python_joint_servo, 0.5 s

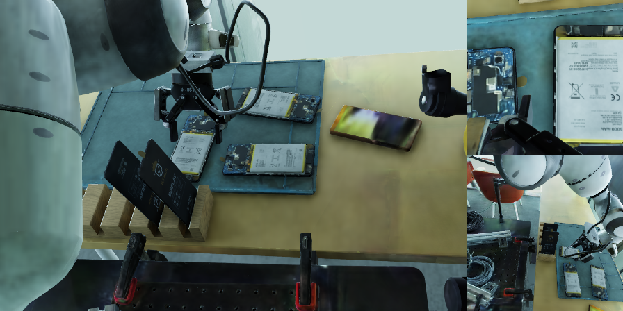R joints 11 65 -3 -65 8 97 9, 584 112 22, -56 1 -83, 6 100 -3, 88. Camera -4 -198 714, 61 25 -75, 17 -97 -19
arm.servo_j([0.190, 1.140, -0.061, -1.131, 0.146, 1.696, 0.159])
arm.gripper.move(0.088)

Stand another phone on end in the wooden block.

arm.servo_j([0.183, 1.161, -0.049, -1.096, 0.180, 1.668, 0.163])
